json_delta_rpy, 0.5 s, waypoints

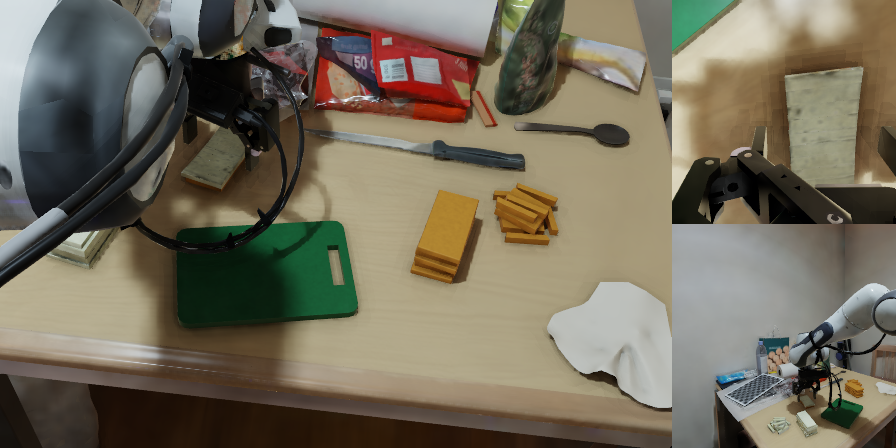R 749 -61 22, 0 0 -100, 39 92 0, 82. Camera 22 -199 743, 66 -1 -75, 7 -99 8

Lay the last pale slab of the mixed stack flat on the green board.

{"arm": {"position": {"x": -1.8, "y": 0.1, "z": 1.4}, "rotation": {"roll": 0.2, "pitch": 0.3, "yaw": 0.0}, "grip": 0.44}}
